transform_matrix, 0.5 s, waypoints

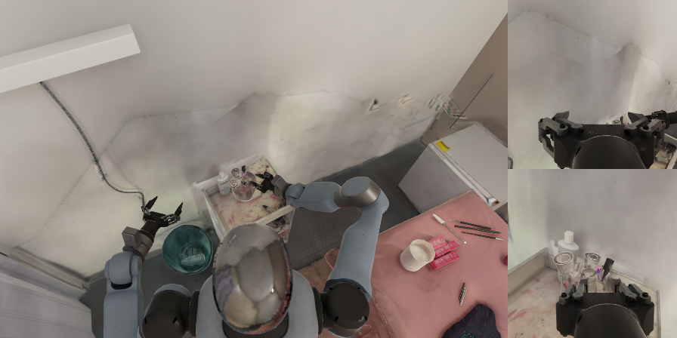R 655 1 177, 61 61 -50, 77 -61 19, 39. L 418 317 427, 92 -28 -27, -28 -96 3, 103. Camera -101 -11 1398, 55 1 -83, -2 -100 -2
right matrix: 0.186 0.771 0.609 0.655 0.507 -0.606 0.613 0.001 0.842 0.194 -0.504 0.177; gripper: 0.039
left matrix: 0.266 -0.281 0.922 0.418 -0.053 -0.959 -0.277 0.317 0.962 0.025 -0.270 0.427; gripper: 0.103

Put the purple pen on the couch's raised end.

right matrix: 0.198 0.774 0.601 0.692 0.516 -0.604 0.608 0.039 0.833 0.190 -0.519 0.150; gripper: 0.022
